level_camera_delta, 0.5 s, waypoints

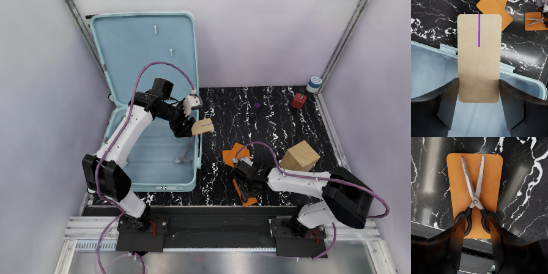R 145 938 327, -11 95 30, 93 -1 36, 37. L -94 715 517, 66 72 19, 28 -1 -96, 62. Camera 958, -3 83 55, 100 4 0

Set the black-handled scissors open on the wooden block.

R500500500501499500463 L499500500499499500459
